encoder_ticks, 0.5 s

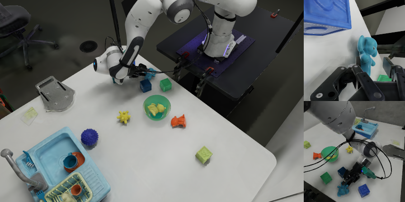R joints -20 67 -11 -80 3 90 -81, 361 -234 41, -78 31 -54, -37 47 80, 47. Camera 948 384 989, -40 -39 -83, -70 71 0
1818,2812,1921,1138,2077,3071,1121,47

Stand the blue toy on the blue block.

1815,2805,1922,1168,2080,3040,1121,47
